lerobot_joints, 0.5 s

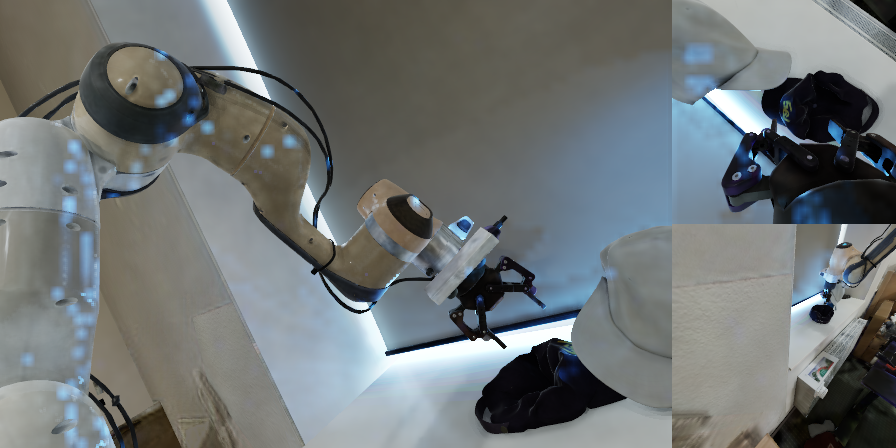R joints 5 23 -2 -118 -35 152 -13, 650 4 129, 27 -28 -92, -64 66 -38, 88. Camera 40 -475 401, 59 80 3, 73 -52 -44
{"j1.pos": 4.8, "j2.pos": 22.7, "j3.pos": -1.8, "j4.pos": -118.0, "j5.pos": -34.6, "j6.pos": 152.1, "j7.pos": -13.2, "grip.pos": 100}

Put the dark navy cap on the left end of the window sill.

{"j1.pos": 5.4, "j2.pos": 31.8, "j3.pos": -4.6, "j4.pos": -113.4, "j5.pos": -36.6, "j6.pos": 157.1, "j7.pos": -10.6, "grip.pos": 100}
